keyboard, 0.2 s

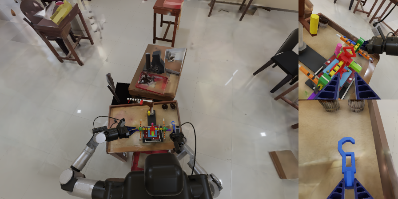R 216 1287 408, -7 55 84, 100 1 8, 14. L -126 1055 344, 84 38 38, 52 -36 -78, 22. Camera 1338, -2 87 50, 100 2 0

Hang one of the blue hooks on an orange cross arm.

R> d1 r2 w1 x14
